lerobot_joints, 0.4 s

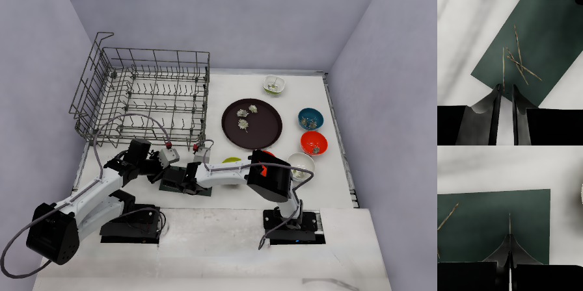R joints 79 114 77 -48 38 85, 141 45 35, 60 -7 -79, -12 -99 -1, 0. L joints -22 49 19 -26 23 30, 159 182 40, 32 -57 -76, -86 -50 1, 13. Camera -199 -21 976, 47 0 -88, 4 -100 2
{"right_j1.pos": 79.1, "right_j2.pos": 114.1, "right_j3.pos": 76.6, "right_j4.pos": -47.9, "right_j5.pos": 37.7, "right_j6.pos": 84.5, "right_grip.pos": 0, "left_j1.pos": -21.8, "left_j2.pos": 48.6, "left_j3.pos": 18.7, "left_j4.pos": -26.4, "left_j5.pos": 23.4, "left_j6.pos": 30.3, "left_grip.pos": 14}

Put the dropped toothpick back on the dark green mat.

{"right_j1.pos": 79.4, "right_j2.pos": 115.7, "right_j3.pos": 74.4, "right_j4.pos": -46.1, "right_j5.pos": 42.1, "right_j6.pos": 85.7, "right_grip.pos": 0, "left_j1.pos": -21.8, "left_j2.pos": 48.6, "left_j3.pos": 18.7, "left_j4.pos": -26.4, "left_j5.pos": 23.4, "left_j6.pos": 30.3, "left_grip.pos": 14}
